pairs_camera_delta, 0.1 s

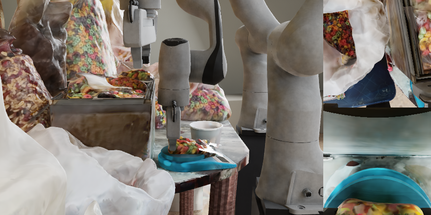R 30 97 1090, -2 98 21, 1 -21 98, 68. L -43 -103 849, 2 98 21, 13 -22 97, 78. Camera 386, 0 -98 -21

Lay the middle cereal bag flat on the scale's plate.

R: position x=+2 y=+3 z=-1 rotation rx=-0.3 ry=+0.0 rz=+1.2 grip=-2
